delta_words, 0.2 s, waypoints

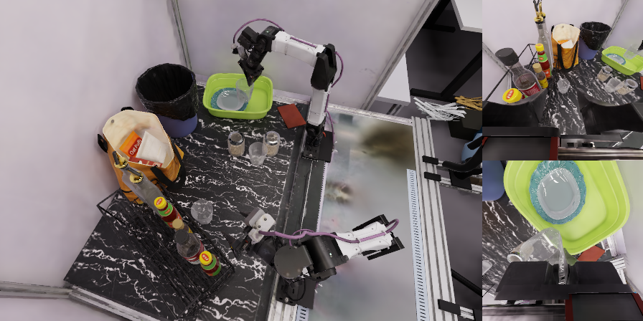R 38 765 887, -33 91 24, 71 7 70, 6. L -20 628 183, -75 9 65, 65 -1 76, 69. Camera 972, 0 86 52, 100 0 0

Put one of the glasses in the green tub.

R right 29 down 15 away 23 tipaway 1 ccw 6 close 6 L right 0 open 1
